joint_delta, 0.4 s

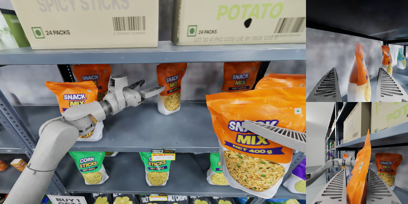R joints -153 -40 72 -139 80 27 57, 298 -213 232, 56 83 7, 83 -56 0, 61. L joints 45 29 0 -134 -41 39 -17, 614 26 196, 72 -69 4, -69 -72 0, 120. Base. Camera 57 24 420, 87 0 -50, -1 -100 -2

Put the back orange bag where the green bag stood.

R500500500500500500500495 L491495498500497499498500
